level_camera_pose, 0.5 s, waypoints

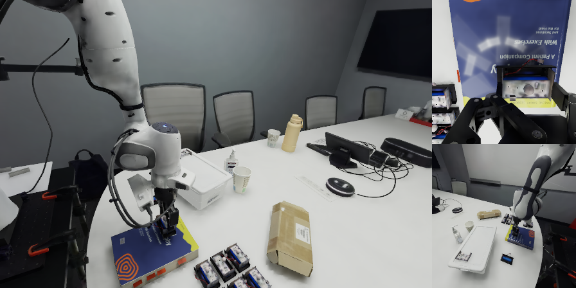R -122 565 523, -1 100 -1, -53 0 85, 70. Camera 664, 4 45 89, 100 -8 0
R470641381499600499447500585070

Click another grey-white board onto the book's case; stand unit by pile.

R476626372499600500447500585030
